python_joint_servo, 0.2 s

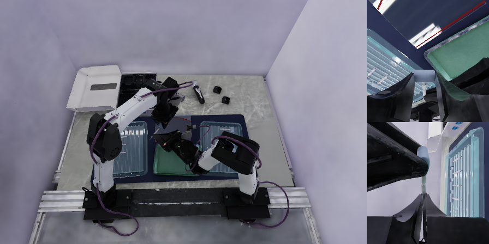R joints 60 111 34 73 20 85, 250 96 136, 76 65 -6, 3 -12 -99, 4. L joints -39 114 105 -71 0 0, 305 71 150, 14 -11 -98, -61 -80 0, 31. Camera -177 2 965, 52 -3 -86, -2 -100 3
right.servo_j([1.052, 1.929, 0.590, 1.268, 0.352, 1.489])
right.gripper.move(0.004)
left.servo_j([-0.681, 1.982, 1.826, -1.237, 0.002, -0.002])
left.gripper.move(0.031)

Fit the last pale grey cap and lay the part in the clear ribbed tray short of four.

right.servo_j([1.016, 1.921, 0.592, 1.257, 0.358, 1.489])
right.gripper.move(0.000)
left.servo_j([-0.680, 1.983, 1.827, -1.238, 0.000, -0.004])
left.gripper.move(0.000)
